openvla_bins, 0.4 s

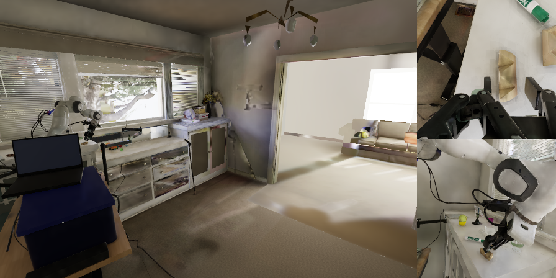R -1319 7 2206, -29 91 -28, -85 -11 51, 45. Camera 601, 0 -97 -25

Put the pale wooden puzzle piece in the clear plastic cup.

131 130 130 122 127 131 129
